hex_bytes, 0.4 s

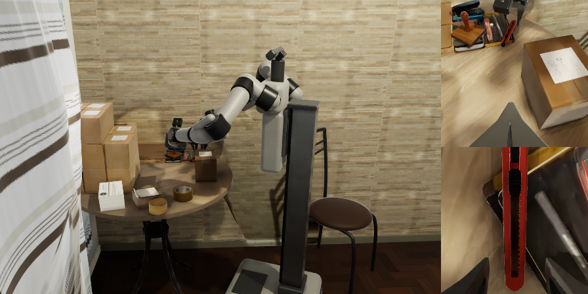R -130 851 2232, -6 99 -13, -89 0 45, 45. L -197 657 1850, 17 47 87, 98 -1 -18, 0. Base. Camera 883, 0 34 94, 100 0 0

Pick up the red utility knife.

7F280D8588008008007D7800800800800800800FFF800800800
